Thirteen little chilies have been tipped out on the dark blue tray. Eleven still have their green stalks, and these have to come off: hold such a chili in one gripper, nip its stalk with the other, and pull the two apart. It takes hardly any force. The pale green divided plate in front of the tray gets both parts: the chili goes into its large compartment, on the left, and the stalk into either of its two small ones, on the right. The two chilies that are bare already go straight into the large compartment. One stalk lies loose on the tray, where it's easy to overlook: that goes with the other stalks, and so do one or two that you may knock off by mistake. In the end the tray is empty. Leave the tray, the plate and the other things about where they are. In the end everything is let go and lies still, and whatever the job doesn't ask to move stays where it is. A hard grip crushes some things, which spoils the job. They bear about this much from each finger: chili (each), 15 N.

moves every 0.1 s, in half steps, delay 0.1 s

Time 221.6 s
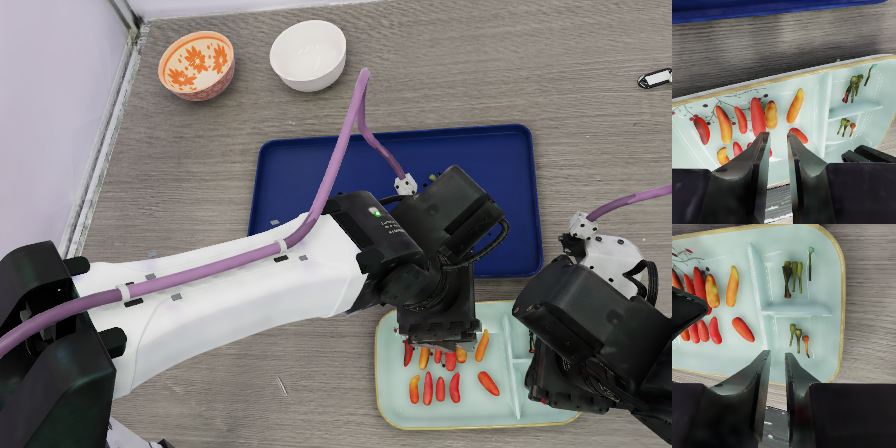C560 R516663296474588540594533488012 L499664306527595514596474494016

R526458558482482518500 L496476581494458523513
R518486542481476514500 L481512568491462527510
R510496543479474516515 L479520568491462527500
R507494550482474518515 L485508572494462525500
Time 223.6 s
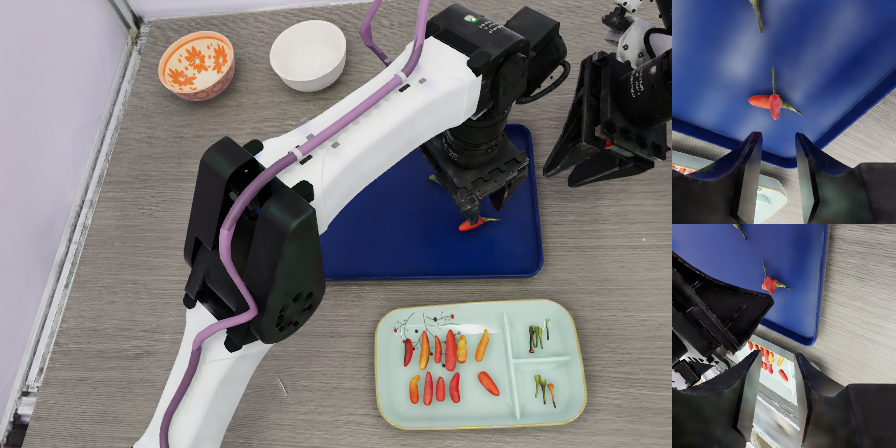C560 R526652343441579516579561491027 L504667343491599513588501548029

R498500500493490513500 L498496502
R498502496493492513500 L502496500
R495500492493492511500 L504496498
R493500489493492509500 L504496498
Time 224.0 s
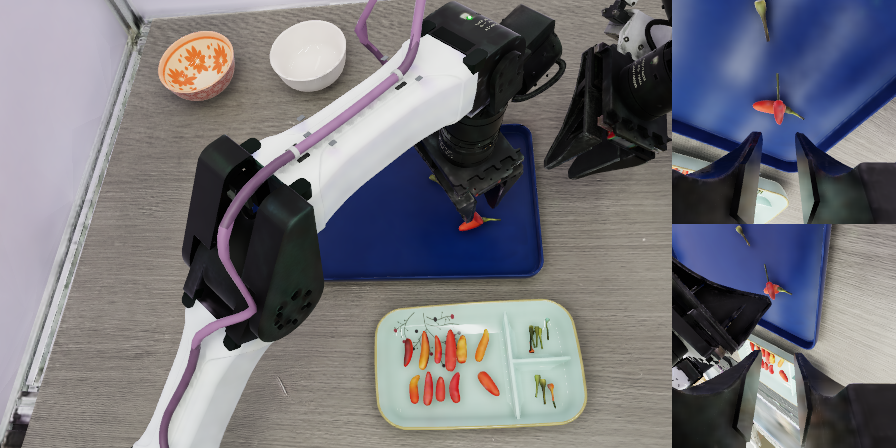C560 R527652345439578515578562491027 L504667343490599514587502549029

R493500487493492509500 L504496498
R493500487495492509500 L504496498
R492502485495492509500 L504496500
R492502485495494509500 L504496500
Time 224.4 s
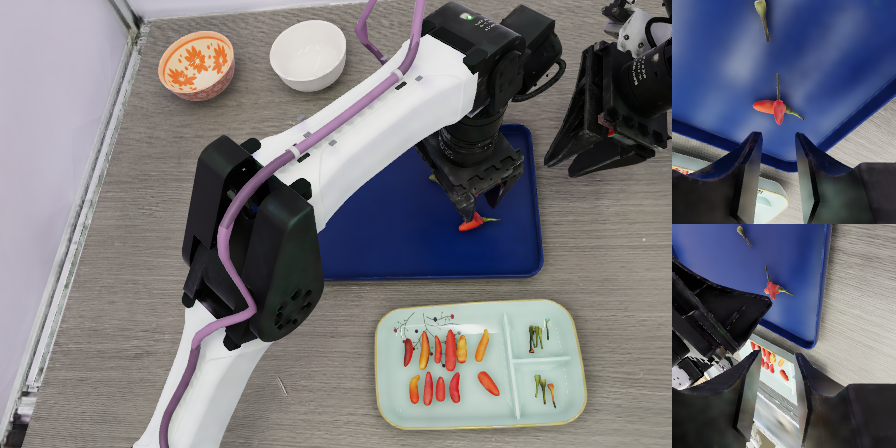C560 R527651345439578515578562491027 L504667343490599514587502549029

R495502486495494507500 L504496500
R497504488494496505500 L504498498
R499504492 L502498500
R500504496 L504498500
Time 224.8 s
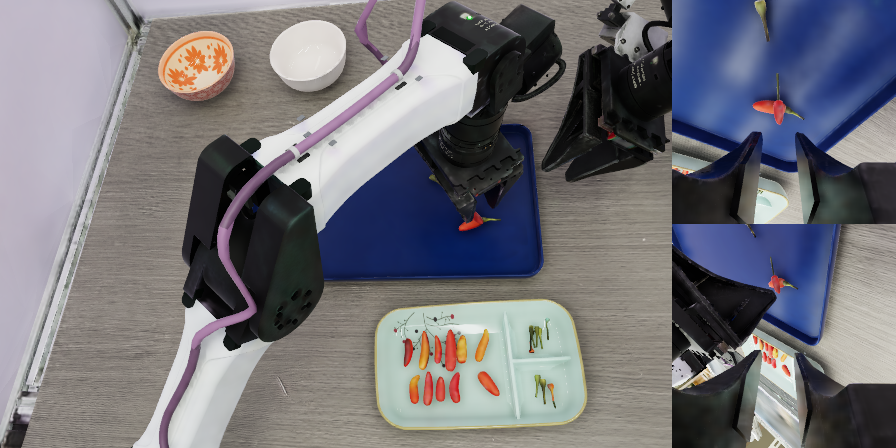C560 R526652344436576511576565492027 L504667343490599514587502549029

L502498500
L502498500
L502498500
L502498500
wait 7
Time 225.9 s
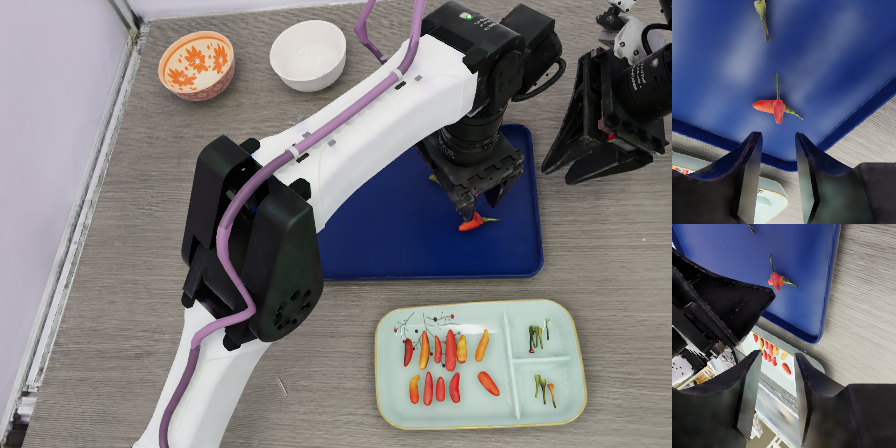C560 R526652343436576510576565492027 L504667343491599514587501549029

hold
hold
hold
L498508500498498500490
L496512502498498500490
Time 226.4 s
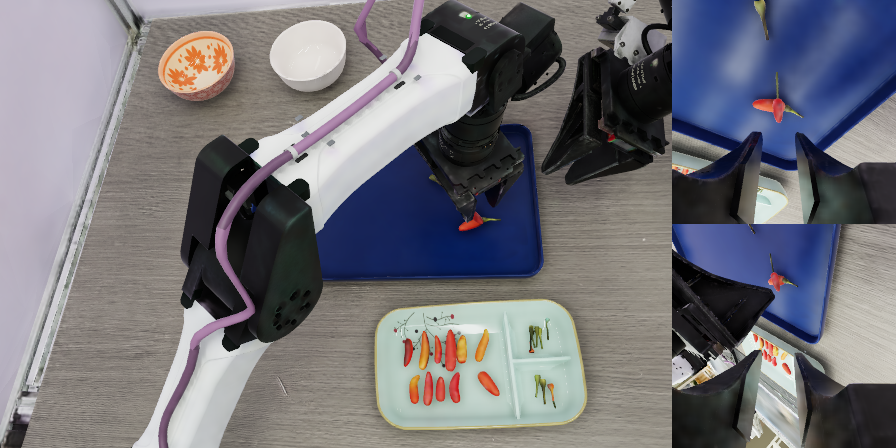C560 R526652343436576510576565492027 L504667343491599514587501549027

L494518505498496500492
L493522507
L495526509
L495526509
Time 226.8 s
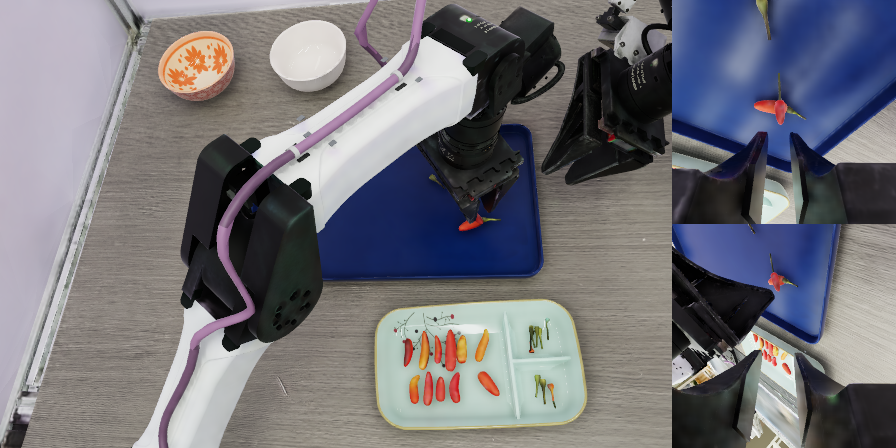C560 R526652343436576510576565492027 L503668343491599513587502549020

L495524511
L495524509
L497522510
L497524510
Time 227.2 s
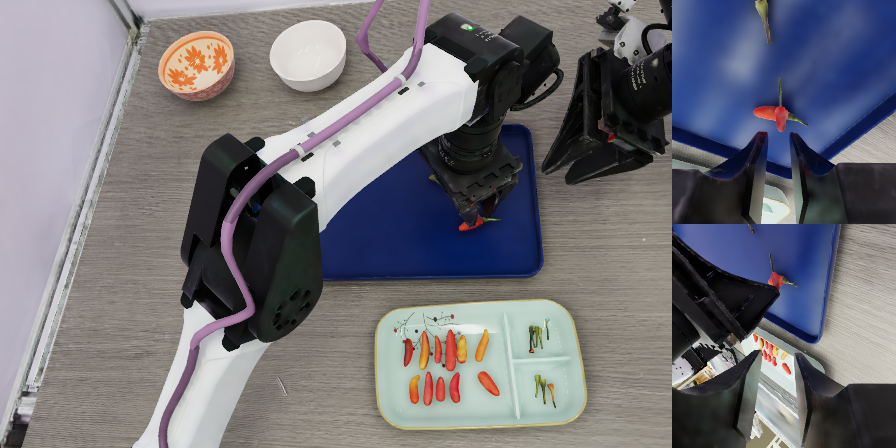C560 R526652343436576510576565492027 L503671342490599513587502549020

L495526511
L495522511
L495518511
L495512511
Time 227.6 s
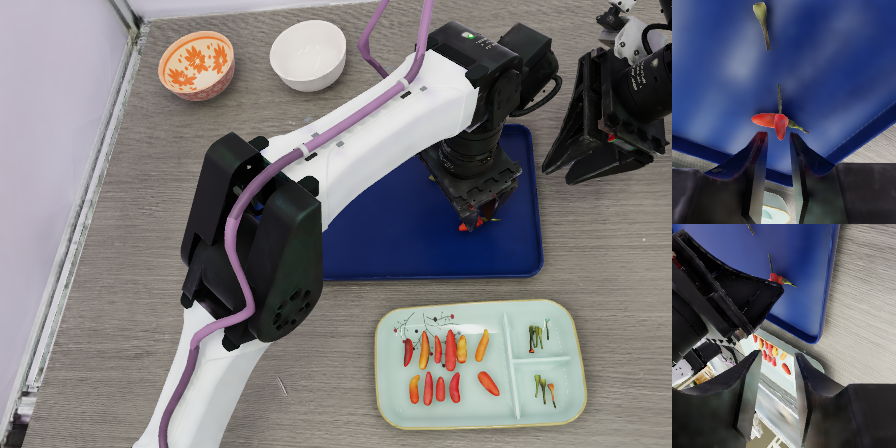C560 R526652343436576511576565492027 L503673342491599513587502549020

L495510511
L495510509
L495510509
L495510507
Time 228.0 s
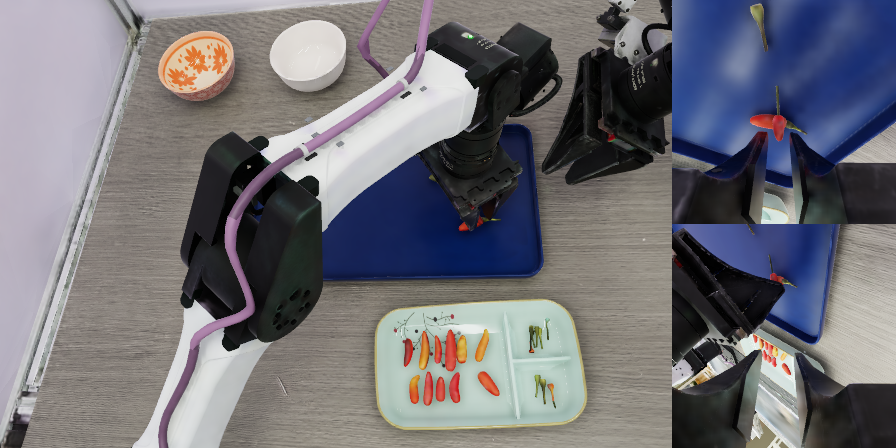C560 R526652344436576511576565492027 L503673343491599514587501549020

L494510505
L496510502
L498510498
L500508498
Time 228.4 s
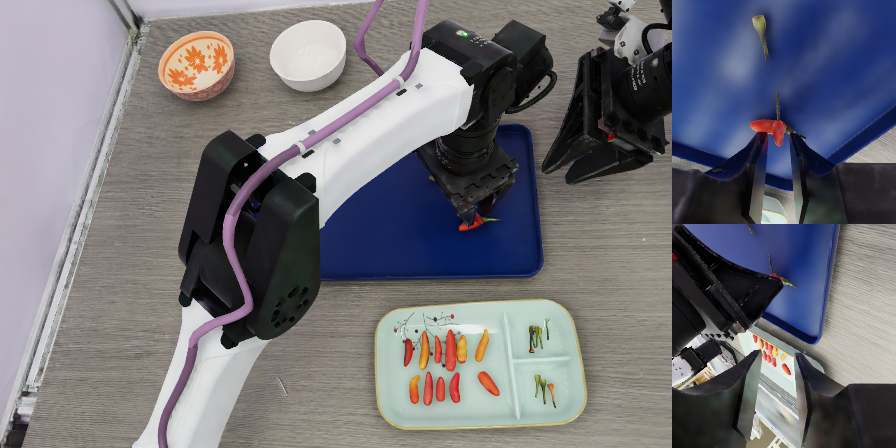C560 R526652344436576511576565492027 L503673344491599514587501550020

L500508498
L500508498
L500508498
L500506498
L500508498
L500506498
L500506498
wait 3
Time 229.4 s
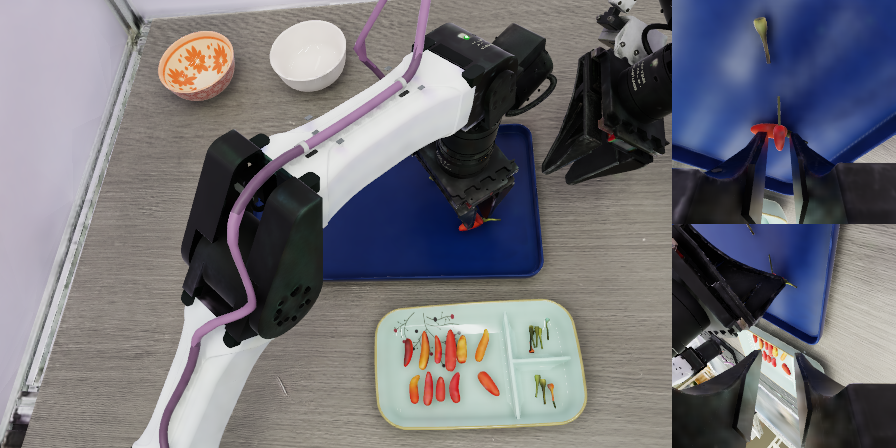C560 R526652344436576511576565492027 L503674344491599513586502550020

hold
L500498500500500500487
L500500500500500500487
L500500500500500500491
hold
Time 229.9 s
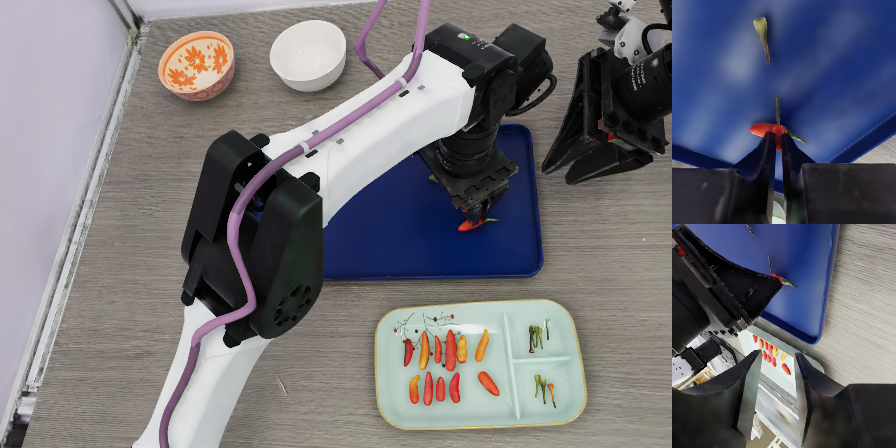C560 R526652344436576511576565492027 L503674344491599513586502550006

L498482500
L496466500
L494454503507508489500
L492444503512518477500
L484442504517526466500
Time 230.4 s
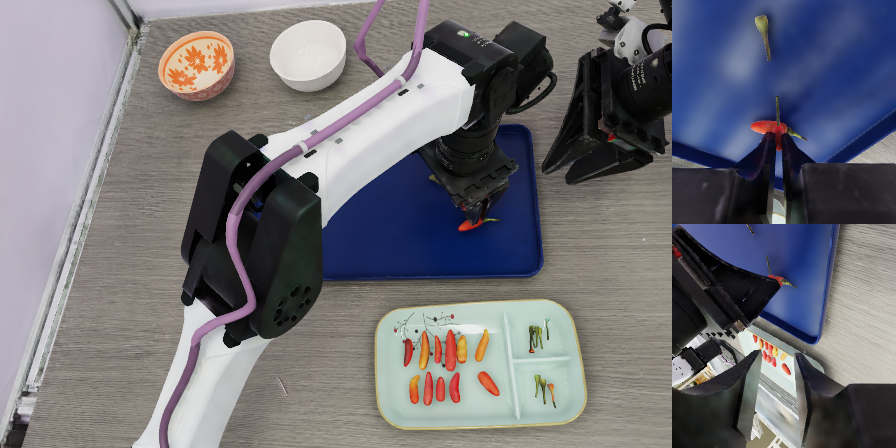C560 R526652344436576511576565492027 L502674342491599512587502549006

L485428515524530457500
L489430527529534451500
L493440533531536449500
R476502502 L491456529531538451500
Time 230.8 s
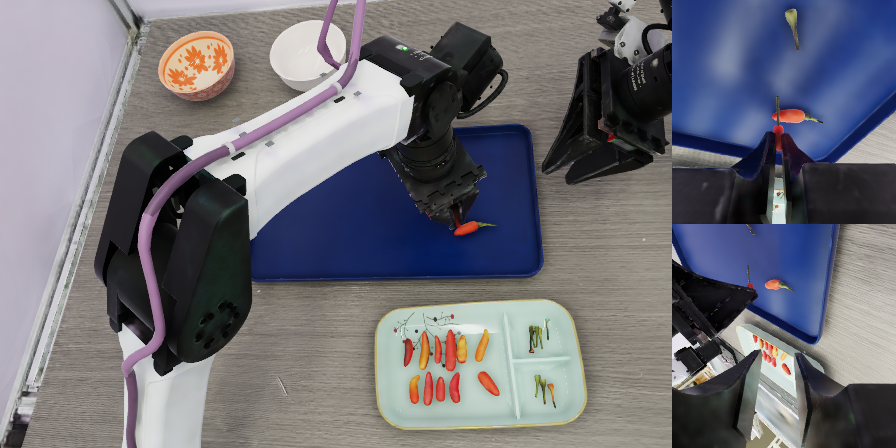C560 R526652344436576511576565492027 L495668341509598517591485539006

R452506505 L491462529531538451500
R429510509 L495462529532538453500
R406514509 L497458530534536453500
R411518515 L505456530532534457500
